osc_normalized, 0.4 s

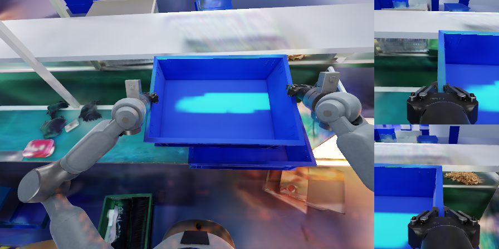R 675 -398 411, 83 0 -55, 0 -100 1, 12. L 650 197 399, 80 0 -60, 0 -100 0, 12. Camera 136 -12 979, 51 7 -86, 4 -100 -6

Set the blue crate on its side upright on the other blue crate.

[-0.004, -0.241, -0.085, 0.001, 0.129, -0.006, 1.00, -0.010, -0.243, -0.072, -0.002, 0.126, 0.006, 1.00]
